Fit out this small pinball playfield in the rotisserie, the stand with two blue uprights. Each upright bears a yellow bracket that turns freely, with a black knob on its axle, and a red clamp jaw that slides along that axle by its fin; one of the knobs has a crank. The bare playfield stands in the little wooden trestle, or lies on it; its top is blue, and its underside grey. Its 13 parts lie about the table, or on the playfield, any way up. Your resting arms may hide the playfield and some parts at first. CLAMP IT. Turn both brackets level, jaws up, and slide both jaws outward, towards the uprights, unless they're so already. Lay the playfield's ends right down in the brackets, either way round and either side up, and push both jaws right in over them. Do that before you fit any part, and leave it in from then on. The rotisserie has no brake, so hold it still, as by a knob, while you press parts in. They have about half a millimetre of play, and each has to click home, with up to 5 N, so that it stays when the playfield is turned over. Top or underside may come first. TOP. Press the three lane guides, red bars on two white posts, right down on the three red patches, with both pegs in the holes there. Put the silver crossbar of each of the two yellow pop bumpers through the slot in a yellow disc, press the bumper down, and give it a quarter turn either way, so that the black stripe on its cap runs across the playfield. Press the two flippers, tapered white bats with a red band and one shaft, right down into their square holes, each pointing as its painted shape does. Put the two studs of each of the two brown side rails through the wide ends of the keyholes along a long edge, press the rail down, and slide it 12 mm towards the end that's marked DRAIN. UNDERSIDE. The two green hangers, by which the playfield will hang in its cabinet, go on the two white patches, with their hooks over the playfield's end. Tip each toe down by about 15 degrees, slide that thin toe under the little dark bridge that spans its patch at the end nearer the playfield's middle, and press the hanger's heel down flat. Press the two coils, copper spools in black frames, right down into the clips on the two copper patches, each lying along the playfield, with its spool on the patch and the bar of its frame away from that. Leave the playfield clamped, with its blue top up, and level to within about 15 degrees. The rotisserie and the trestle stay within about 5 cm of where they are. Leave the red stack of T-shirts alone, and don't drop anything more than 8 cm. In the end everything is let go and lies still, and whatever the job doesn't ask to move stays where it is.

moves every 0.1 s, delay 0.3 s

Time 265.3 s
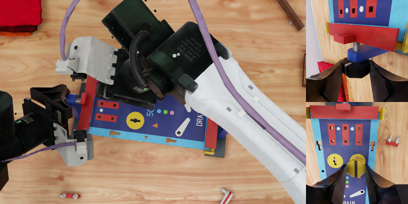C576 R488651291451587505510500599032 L456664291556561556491571431044

R500486502
R501492501
R503499500
R503501500
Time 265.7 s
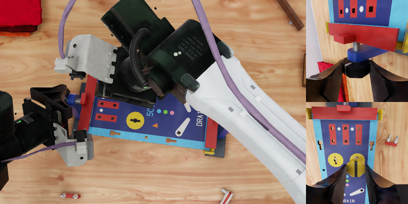C576 R487648291450586506510499599032 L456664291556561556491571431044

R503503500
R503504500500501501490
R503506499
R502507499
R502503501
R500498502502501503490
R500496502503501503490
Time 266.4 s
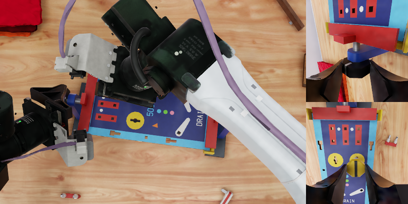C576 R488650291451587505510500599032 L456664291556561556491571431044

R501496501502501502490
R501495501502501502490
R501494501502501502490
R502494500502501502490
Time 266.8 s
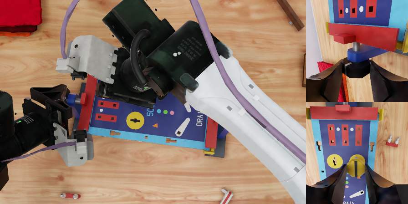C576 R488651291450587505510500599032 L456664291556561556491571431044

R502494500
R501494500
R499495501
hold
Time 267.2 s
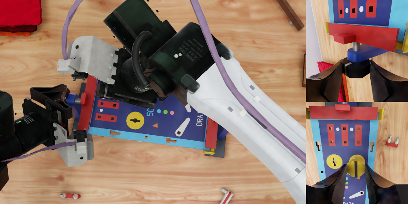C576 R488650291449586506511499599032 L456664291556561556491571431044

hold
hold
R502501501
R503501503500501499490
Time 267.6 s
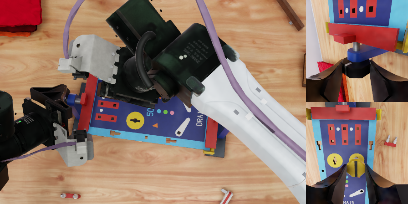C576 R488649291449586507511498599032 L456664291556561556491571431044

R503501503
R503501502
R502501501
hold
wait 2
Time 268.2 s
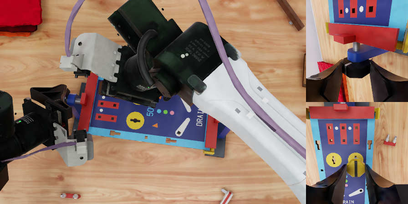C576 R489650292449586507512499599032 L456664291556561556491571431044

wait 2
R501503500
R501505501
R501508501499500498490
R501510501
R500512501498500498490
R500515501497500497490
R500515501497500497490
R500515501497500497490
R500514500498500497490
R500514500498500497490
R500513500498500498490
R500509500
R501505500
R501503500
hold
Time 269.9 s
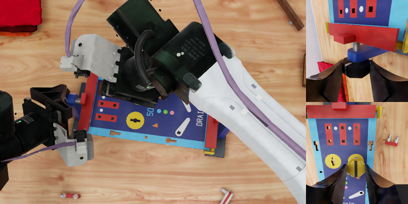C576 R489653292450587506512500599032 L456664291556561556491571431044

hold
hold
hold
hold
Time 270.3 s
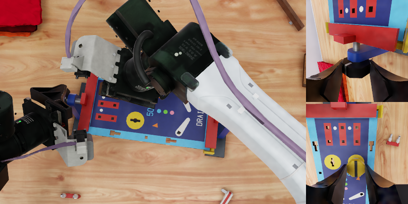C576 R489653292451587505512501599032 L456664291556561556491571431044

R500498500
R500498500
R501500500500500499490
R502503499
R503505498499500498490
R503508498
R504508497498501497490
R505511496498501497490
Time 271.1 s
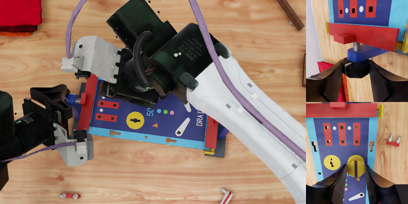C576 R489654292451587505512501599032 L456664291556561556491571431044

R506513496498501496490
R506516495497501496490
R506515495497501495490
R506515495497501495490
R506515495496501495490
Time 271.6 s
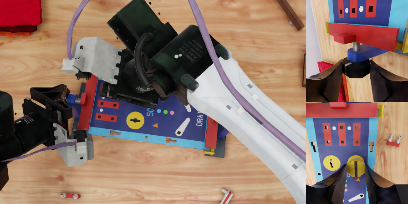C576 R489654292450587506512500599032 L456664291556561556491571431044

R506515495496501495490
R506515495497501495490
R506515495496501495490
R506515495497501495490
R506515495496501495490
R506515495496501495490
R505515494496501495490
R505515495496501495490
R505515495496501495490
R505515494496501495490
R504512496497508496490
R504509499498516496490
R504508501498522496490
R505506502499526496490
R506506502499528496490
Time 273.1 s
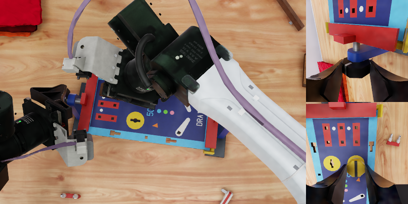C576 R489654292450586508517501599032 L456664291556561556491571431044

R506506503499530496490
R506506503499530496490
R507506502499531496490
R507506502499531497490
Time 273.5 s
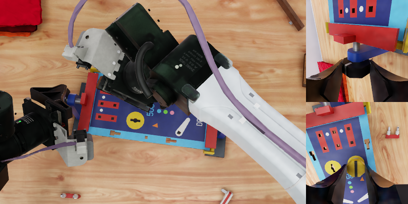C576 R489654293454587519539501592032 L456664291556561556491571431044

R507506502499531497490
R507506502499530497490
R507506502499530497490
R507506501499530497490
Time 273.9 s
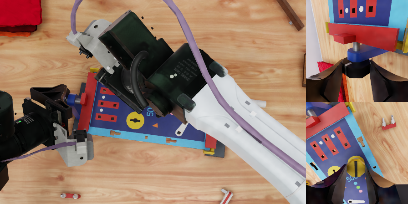C576 R489654294461587530562500578032 L456664291556561556491571431044

R507506501499530497490
R507506501499530497490
R507506501498530497490
R507506501498530496490
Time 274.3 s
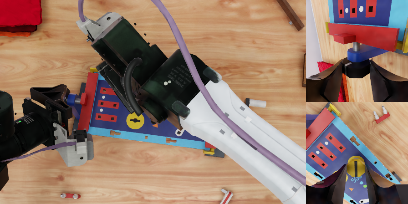C576 R490654294472587541583500556032 L456664291556561556491571431044

R507506500498530496490
R507506500498531496490
R507506500498531497490
R507505500499531497490
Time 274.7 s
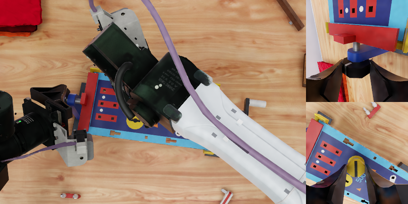C576 R491654295484587546594500533032 L456664291556561556491571431044

R507505500499530498490
R506505500499530498490
R506505500499530498490
R505505499499523498490
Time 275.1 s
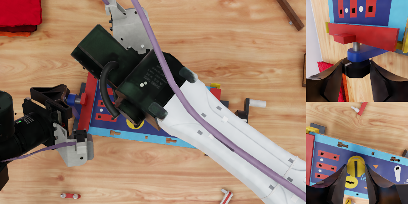C576 R492654295497588548600499507032 L456664291556561556491571431044

R504505499499516498490
R503505499499509499490
R502505499499505498490
R502505499499503498490
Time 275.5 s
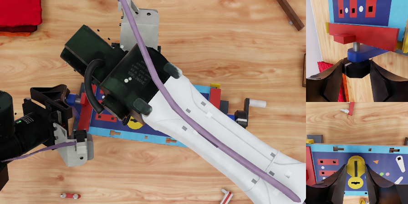C576 R493654295507588548599499488032 L456664291556561556491571431044

R501505498499502498490
R501505499499501497490
R501505499499501497490
R501505499499501497490
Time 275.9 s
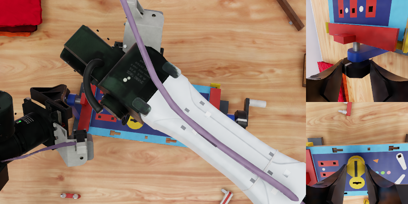C576 R493654295508588548599499484032 L456664291556561556491571431044

R502505499499501497490
R502505499499501497490
R502505499499501497490
R502505499499501497490
R501503500499501498490
R501501500499500499490
R501500500
R499498499500500500490
R499498499500499500517
R499498499500499500517
R499498499500500500517
R498496499
R498493500
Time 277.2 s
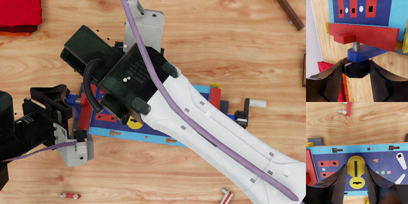C576 R493655295509588547599499484047 L456664291556561556491571431044

R498492501
R498492501
R498486501
R498480502
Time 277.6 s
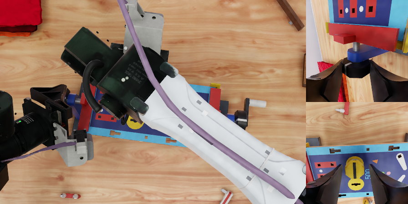C576 R493656295510588546599497484048 L456664291556561556491571431044

R498474502 L500500500500500500521
R498473501 L500500500500500500521
R500476499 L492491492500500500520
R502477498 L481485483
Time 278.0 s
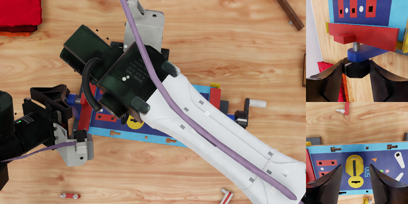C576 R493651295508588548599500484048 L456664291556561556491571431044

R509485496496493497513 L477478473499498503500
R516493494493486496513 L475476468498496504500
R516500492492485496510 L482485475497497504500
R516497493493483498500 L495490476496494506500
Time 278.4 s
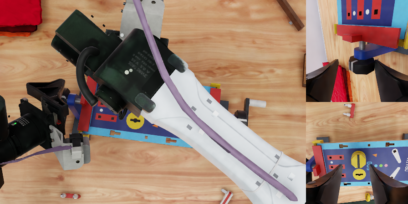C576 R491643296506587549599502484051 L454658289559557557492575434064

R513488495496482501500 L506497476494491508500
R511485495497480503500 L512494476496487509500
R510483496498479505500 L512488478499482510500
R509485498498478505500 L506484485502476511500
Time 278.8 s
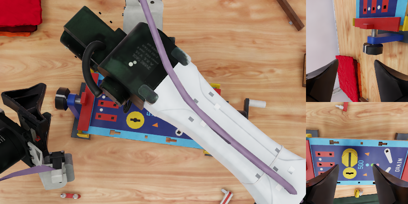C576 R497648293507591540600493499061 L457647281559553561489580441064

R508488499498478505500 L501488490502473511500
R508490499499477505500 L500491491504471512500
R508491498499475506500 L500492493507468513500
R507490498500478506500 L496496496507470513500
